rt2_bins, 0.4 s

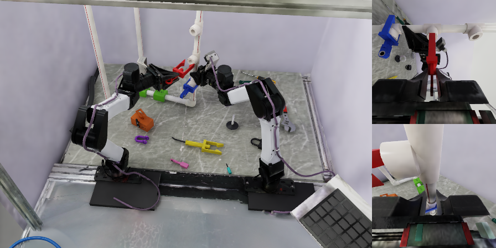R 446 31 214, 68 73 4, 73 -68 -3, 25. L 306 100 302, 66 -75 -3, -1 -6 100, 20. Camera -740 -45 1165, 67 7 -74, 9 -100 -1

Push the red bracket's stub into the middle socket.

0 128 128 128 128 128 128 255 132 125 128 128 127 129 255
